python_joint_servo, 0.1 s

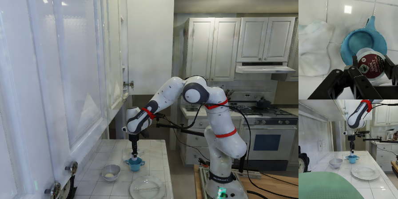R joints 26 18 -40 -125 16 137 -43, 534 -127 118, -2 0 -100, -31 95 1, 44. Camera 261 850 758, 17 -96 -23, -99 -17 0
arm.servo_j([0.455, 0.312, -0.694, -2.184, 0.280, 2.390, -0.750])
arm.gripper.move(0.044)

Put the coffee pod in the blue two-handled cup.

arm.servo_j([0.440, 0.348, -0.675, -2.190, 0.313, 2.427, -0.772])
arm.gripper.move(0.004)
